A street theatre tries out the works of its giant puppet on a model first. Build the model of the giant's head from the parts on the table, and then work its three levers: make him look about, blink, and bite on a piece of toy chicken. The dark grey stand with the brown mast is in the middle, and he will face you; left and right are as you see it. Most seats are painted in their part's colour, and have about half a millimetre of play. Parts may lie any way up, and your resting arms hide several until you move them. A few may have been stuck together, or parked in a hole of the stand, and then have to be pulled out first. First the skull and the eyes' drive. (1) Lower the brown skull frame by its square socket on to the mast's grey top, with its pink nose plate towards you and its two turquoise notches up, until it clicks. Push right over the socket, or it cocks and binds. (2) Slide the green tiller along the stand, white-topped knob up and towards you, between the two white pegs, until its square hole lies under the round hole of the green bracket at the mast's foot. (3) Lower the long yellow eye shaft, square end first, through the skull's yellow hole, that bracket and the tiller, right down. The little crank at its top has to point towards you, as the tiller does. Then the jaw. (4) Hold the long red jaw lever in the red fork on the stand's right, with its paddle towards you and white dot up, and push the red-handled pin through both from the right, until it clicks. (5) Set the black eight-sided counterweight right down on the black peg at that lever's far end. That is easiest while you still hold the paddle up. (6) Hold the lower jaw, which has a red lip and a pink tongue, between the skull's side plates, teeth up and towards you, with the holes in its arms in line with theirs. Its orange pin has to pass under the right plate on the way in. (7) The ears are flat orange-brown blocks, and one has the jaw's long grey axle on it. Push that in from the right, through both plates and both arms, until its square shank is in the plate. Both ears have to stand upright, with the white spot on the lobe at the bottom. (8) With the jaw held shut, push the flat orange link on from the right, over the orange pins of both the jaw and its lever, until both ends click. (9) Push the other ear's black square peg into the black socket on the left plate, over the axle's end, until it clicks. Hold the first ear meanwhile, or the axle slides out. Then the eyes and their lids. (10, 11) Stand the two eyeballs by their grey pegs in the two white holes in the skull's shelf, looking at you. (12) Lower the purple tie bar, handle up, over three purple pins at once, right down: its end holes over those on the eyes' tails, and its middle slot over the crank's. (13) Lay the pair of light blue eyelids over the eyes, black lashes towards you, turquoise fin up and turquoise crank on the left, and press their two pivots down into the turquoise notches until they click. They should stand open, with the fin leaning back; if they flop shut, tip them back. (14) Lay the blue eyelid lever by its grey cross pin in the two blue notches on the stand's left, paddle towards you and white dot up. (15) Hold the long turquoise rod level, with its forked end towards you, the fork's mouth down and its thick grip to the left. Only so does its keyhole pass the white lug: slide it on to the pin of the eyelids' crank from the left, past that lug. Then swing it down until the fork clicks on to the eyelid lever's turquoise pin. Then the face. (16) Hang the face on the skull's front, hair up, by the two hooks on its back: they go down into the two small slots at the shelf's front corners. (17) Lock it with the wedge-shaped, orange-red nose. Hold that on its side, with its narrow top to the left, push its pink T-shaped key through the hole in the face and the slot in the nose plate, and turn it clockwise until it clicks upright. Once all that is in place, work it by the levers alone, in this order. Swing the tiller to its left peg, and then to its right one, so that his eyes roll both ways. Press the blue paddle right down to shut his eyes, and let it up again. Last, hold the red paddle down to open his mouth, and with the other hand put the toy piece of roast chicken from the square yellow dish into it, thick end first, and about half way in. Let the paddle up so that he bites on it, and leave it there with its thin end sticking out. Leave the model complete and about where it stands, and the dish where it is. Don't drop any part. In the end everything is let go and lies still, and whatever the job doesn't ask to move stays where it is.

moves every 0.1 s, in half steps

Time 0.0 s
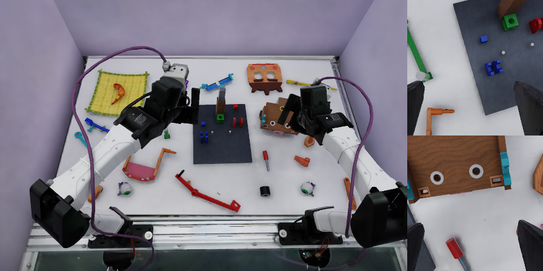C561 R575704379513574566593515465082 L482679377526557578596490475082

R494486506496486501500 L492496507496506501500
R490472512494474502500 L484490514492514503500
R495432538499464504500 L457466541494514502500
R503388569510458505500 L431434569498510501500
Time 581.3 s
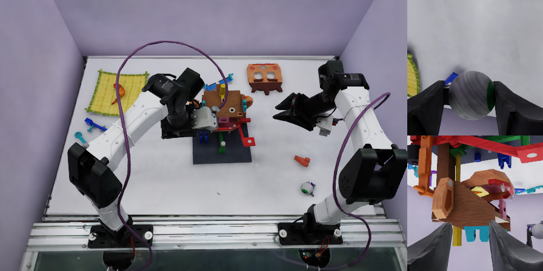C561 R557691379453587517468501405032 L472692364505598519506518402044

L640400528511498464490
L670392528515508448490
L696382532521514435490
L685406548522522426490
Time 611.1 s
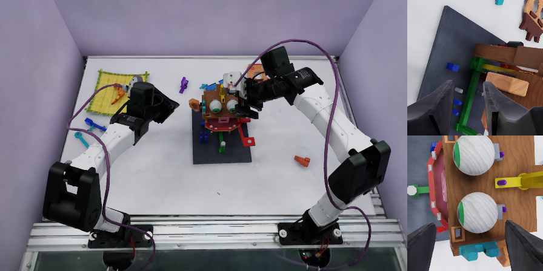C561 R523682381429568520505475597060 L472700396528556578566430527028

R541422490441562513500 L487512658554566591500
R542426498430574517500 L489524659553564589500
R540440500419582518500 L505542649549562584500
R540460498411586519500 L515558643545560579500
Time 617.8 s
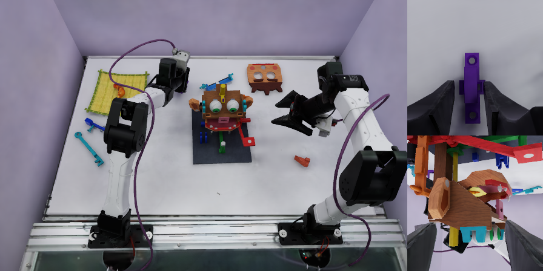C561 R556691378453587517469502405060 L477730447531550580593500464028

L497504499
hold
hold
hold
L498500501500500500473
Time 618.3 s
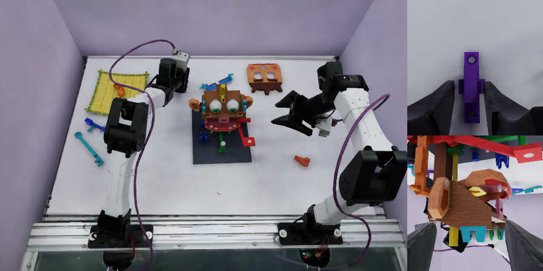C561 R556691378453587517469502405060 L477731446531551580593500464023

L498500501500500500473
L500500500500500500482
L498500501500500500492
L498500501500500500492
L498500501500500500492
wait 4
L497490491494502502491
L497482480489504504491
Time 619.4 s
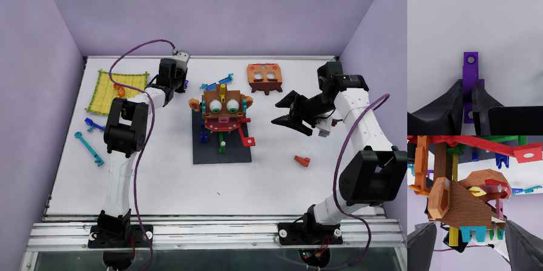C561 R556691378453587517469502405060 L477731446531551580593500464010

L507466466479512507491
L517450452472522512491
L531410433471536513491
L548372419472548512491
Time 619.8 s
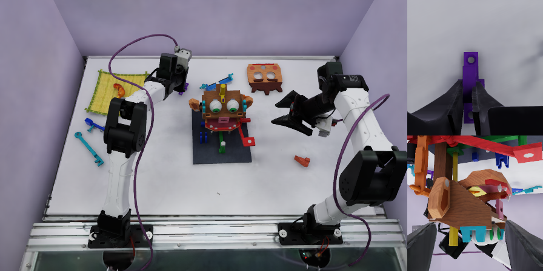C561 R556691378453587517469502405060 L478728442534562571591498458010

L557336405477556508491
L562314395483560506491
L555320376484558504491
L544338361482556502491
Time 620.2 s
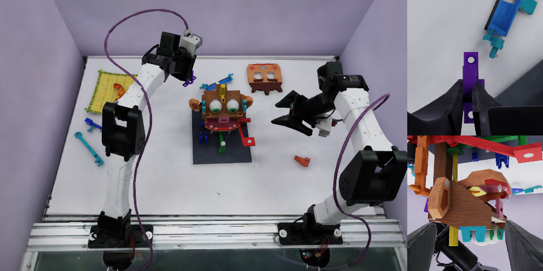C561 R556691378453587517469502405060 L486704433547567557579497439010

L531358351482554502491
L524366349481552500491
L522376348485552499491
L524378349488552496491
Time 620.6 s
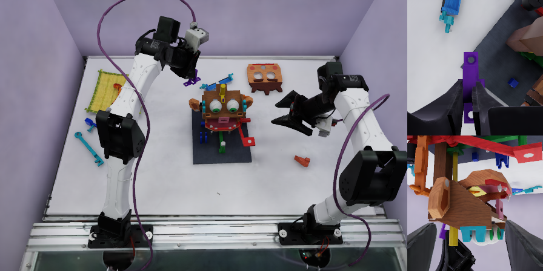C561 R556691378453587517469502405060 L490687418557571542565492424010

L537378353499558490491
L549372359508564482491
L566400381515566478491
L578426398519566476491
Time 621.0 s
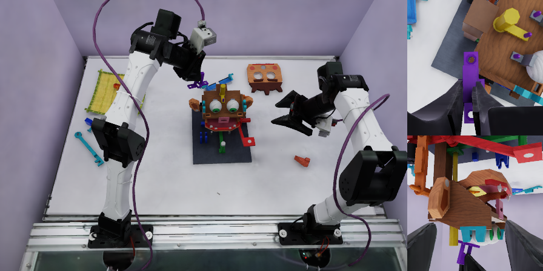C561 R556691378453587517469502405060 L496674403569567528544491411010

L575458426517558477491
L570486447516552479491
L561500468514542480491
L553504477517538481491
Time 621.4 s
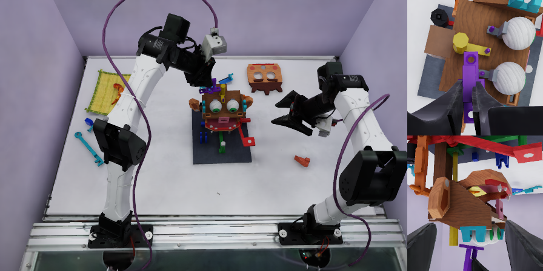C561 R556691378453587517469502405060 L505675397578561515525492404010

L554498479519536481491
L555490476520536478491
L553488475518532479491
L545492471515530482491
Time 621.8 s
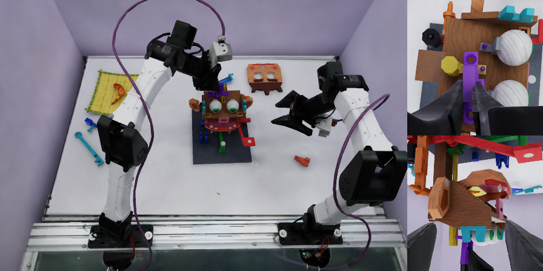C561 R556691378453587517469502405060 L511679396582557508513495401010

L533486473514524485491
L521476475512518487491
L513472478509514488491
L509468478507512489491
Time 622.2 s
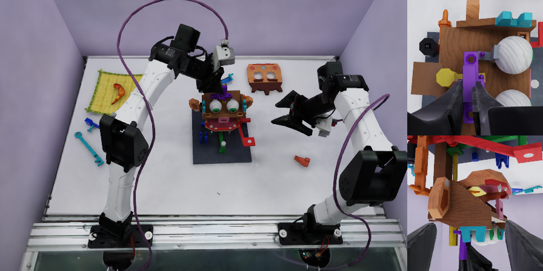C561 R556691378453587517469502405060 L514681396583555506509497400010

L508468476507512489491
L508468476507510489491
L507470478506510492491
L505476483504506494491
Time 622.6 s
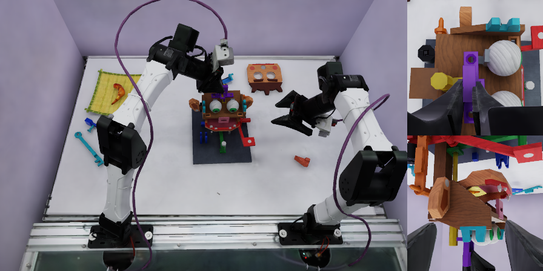C561 R556691378453587517469502405060 L514677394585552504505499400010

L506488492
hold
L501504502
L499504503
L499504503
L499504503
L499504503
L499504503
L499504503
L499504503
L499504503
L499504503
L499504503
L499504503
L499504503
L499504503
L499504503
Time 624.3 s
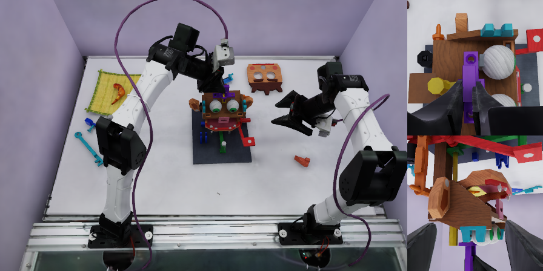C561 R556691378453587517469502405060 L515676393586551503504500400010

L499504503
L499506503502500499491
L501510502
L501514502
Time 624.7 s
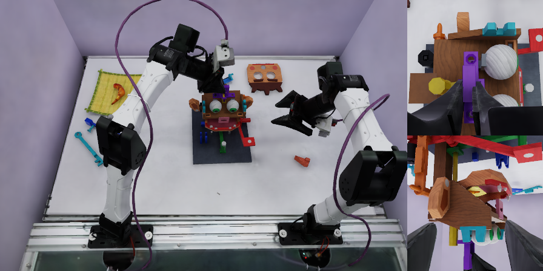C561 R556691378453587517469502405060 L515677393586551504504500400010

L499512498503502501491
L499506496
L499500496
L499498496
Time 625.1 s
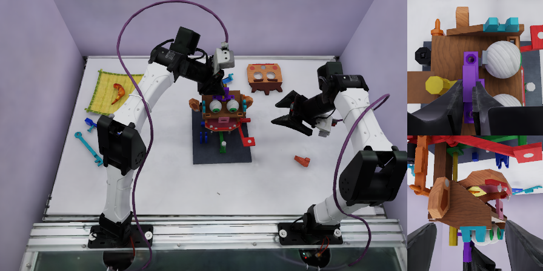C561 R556691378453587517469502405060 L515680394585552503504499400010

L499492496
L499490496
L499490496
L499490496
L498490494
L499492496
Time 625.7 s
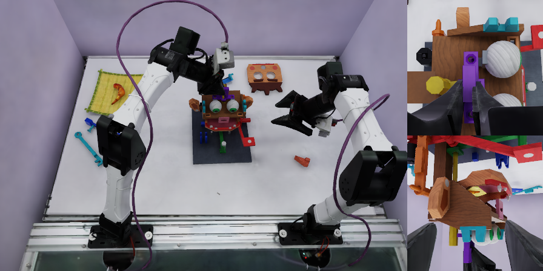C561 R556691378453587517469502405060 L515680394586552504504500400010

L499494496
hold
L502504499
L502506499
L502506499
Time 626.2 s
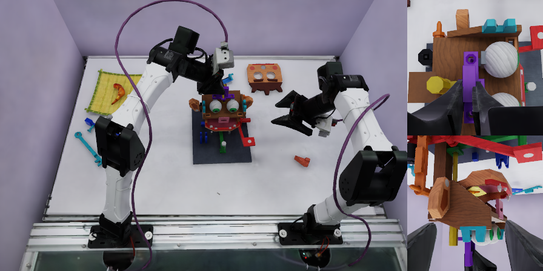C561 R556691378453587517469502405060 L515678393586551504503502400010

L500506500
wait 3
L501502502
L501502504
L501504504
L501508504
L501512504
L501516504
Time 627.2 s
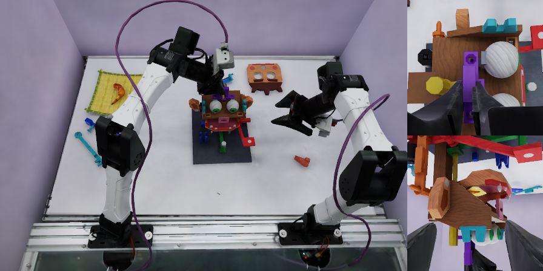C561 R556691378453587517469502405060 L515679393586551504503502400010

L501518502
L501514502
L501510502
L501508502
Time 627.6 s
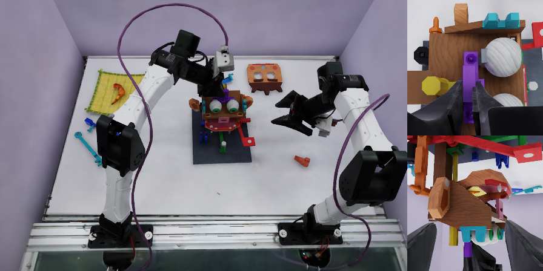C561 R556691378453587517469502405060 L515683393585552503503501400010

L500506500
L500504500
L499502498
L497502499
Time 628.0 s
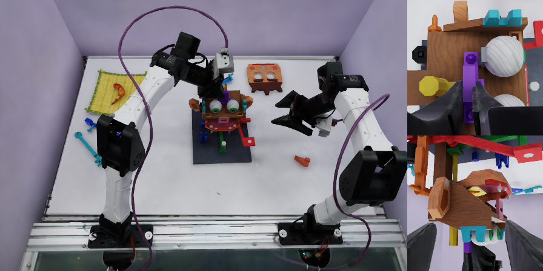C561 R556691378453587517469502405060 L515684393586552503503501400010

hold
hold
hold
hold
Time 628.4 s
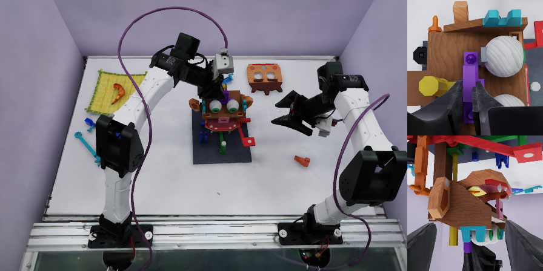C561 R556691378453587517469502405060 L515684393586551504503502400010

hold
hold
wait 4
L497502499498500501518
L497502499498500501518
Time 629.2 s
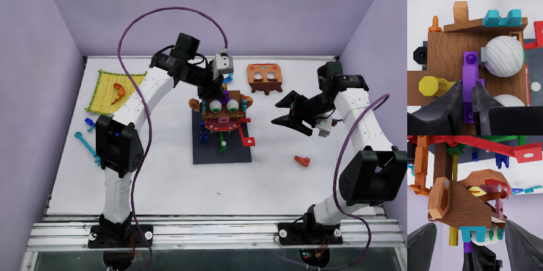C561 R556691378453587517469502405060 L515684393586551504503502400010

L499502498498500501517
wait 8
L493498498
L485494495
L480492492
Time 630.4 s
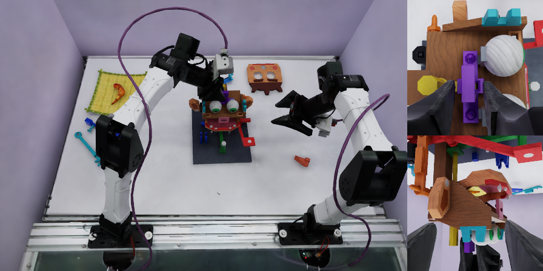C561 R556691378453587517469502405060 L515684393586551503503501400027

L476490487498502501500
L463484486496504501500
L454480485496504501500
L439468490496500501500
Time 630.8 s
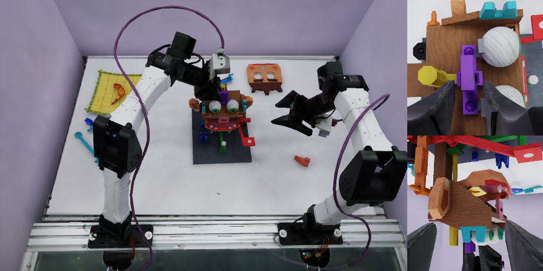C561 R556691378453587517469502405060 L512683393586551503502502400027

L427456498496494501500
L439456532501486502500
L462460565506482500500
L486476614518476498508
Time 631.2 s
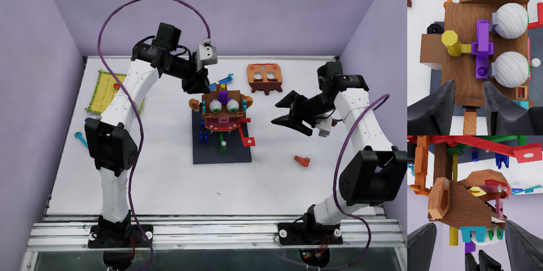C561 R556691378453587517469502405060 L503676397585551509508504400028

L493516651518470498508
L487570660511464500506
L479594661511460500500
L475594638514462497500
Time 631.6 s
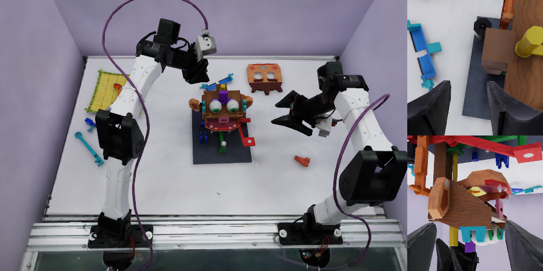C561 R556691378453587517469502405060 L501685416583552522521507403034

L476592623518464496500
L471612604513466495500
L466626595511466496500
L459636576509466497500
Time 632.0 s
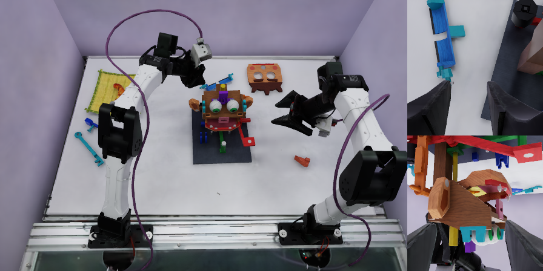C561 R556691378453587517469502405060 L497703425579552533534508406034

L455638563508466497500
L460608548508470497500
L468578541509476497500
L480538539511482496500
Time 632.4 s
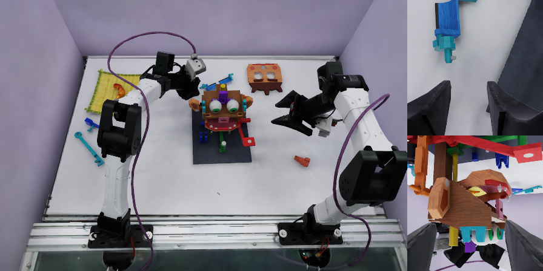C561 R556691378453587517469502405060 L492720427574553540544506410034

L488514536511488496500
L492506531509490497500
L492508526506492498500
L491512522504492499500
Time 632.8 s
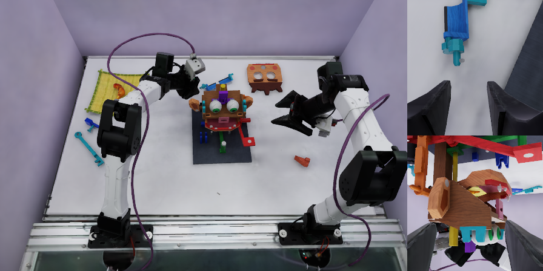C561 R556691378453587517469502405060 L492720429574551543546509411034

L490514520504494499500
L492514518502494499500
L492510513
L496506506
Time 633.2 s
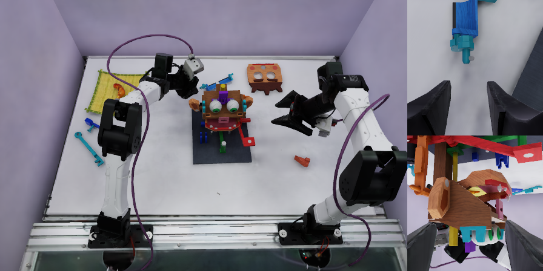C561 R556691378453587517469502405060 L491722431573551546548509413034

hold
L503494501
L502496499
L501496497
L501496497
L501496497
L501496497
L501496497
L502496499
hold
L501498497
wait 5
L509504507
L519512517500498500500
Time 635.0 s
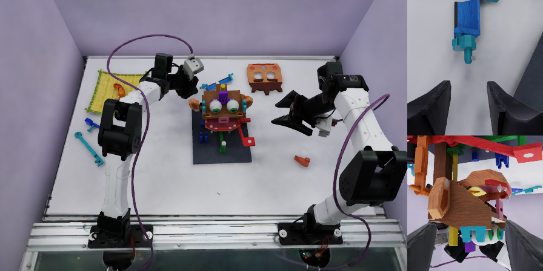C561 R556691378453587517469502405060 L491722432573551546549509413034

L527516522
L529520528
L526520520
L529516517
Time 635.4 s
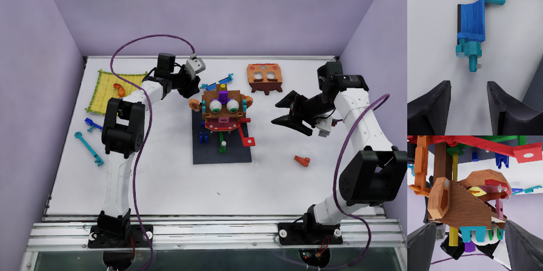C561 R556691378453587517469502405060 L492725434572551546549509413034

L528510518
L528508520
L525506517
L524510515
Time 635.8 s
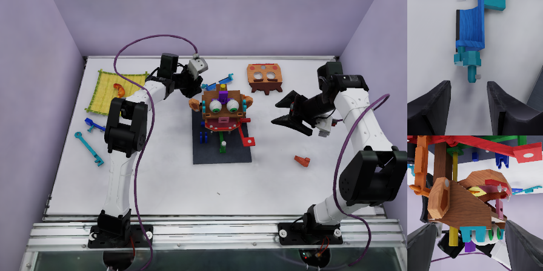C561 R556691378453587517469502405060 L495726435572551546549509413034

L525510517504500499500
L526510518
L522508515
L520502514
